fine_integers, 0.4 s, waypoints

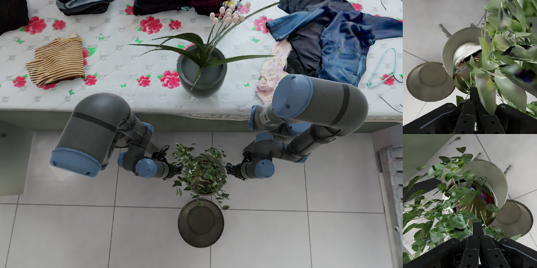R -200 -146 -38, 2 36 -93, -53 -79 -32, 0. L -201 120 -37, 2 -36 -93, 53 -79 31, 1. Camera -276 8 1126, 24 -1 -97, 0 -100 1
-19954,-14645,-3751,-26703,7675,1096,2,-20068,11973,-3730,26745,7732,-1172,59

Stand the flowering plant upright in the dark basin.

-17349,-13265,12130,-26617,5675,795,0,-17274,12252,12218,26666,5653,-888,5
